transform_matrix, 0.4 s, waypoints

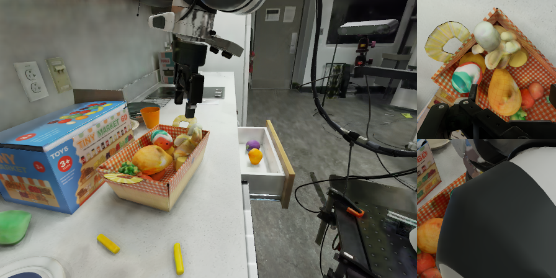R 621 21 376, 16 4 -99, -72 69 -9, 84. Camera 375 451 546, 34 -82 -46, -93 -38 -2
matrix: -0.678 -0.718 0.159 0.621 -0.722 0.690 0.037 0.021 -0.137 -0.090 -0.987 0.376; gripper: 0.084

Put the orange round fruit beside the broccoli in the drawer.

matrix: -0.647 -0.733 0.210 0.679 -0.749 0.663 0.006 0.098 -0.144 -0.153 -0.978 0.335
